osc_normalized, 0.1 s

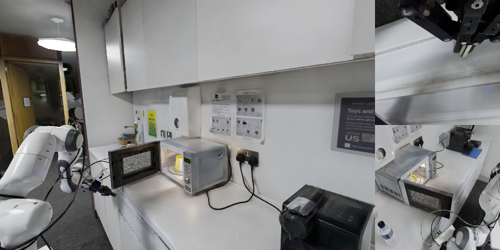R 550 314 -81, 62 -54 -57, 59 80 -12, 0. Camera -89 -780 556, 80 58 -15, 59 -81 -2

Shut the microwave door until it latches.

[-0.002, -0.024, 0.148, -0.100, -0.035, 0.010, 0.99]
